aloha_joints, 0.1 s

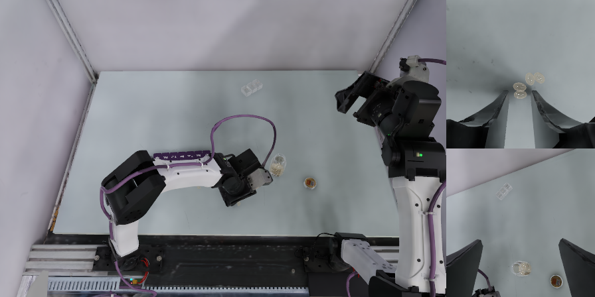R joints -3 57 78 -40 -6 21, 303 -293 382, 95 5 -32, -8 -92 -37, 85. L joints -58 108 67 -33 3 10, 190 0 18, 11 -26 -96, -93 -37 0, 24. Camera -177 14 963, 51 2 -86, 1 -100 -1
[-1.009, 1.876, 1.163, -0.581, 0.045, 0.173, 0.28, -0.055, 0.998, 1.369, -0.702, -0.111, 0.367, 1.00]

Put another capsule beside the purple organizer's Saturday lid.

[-1.009, 1.876, 1.163, -0.581, 0.045, 0.173, 0.26, -0.055, 0.998, 1.369, -0.702, -0.111, 0.367, 1.00]
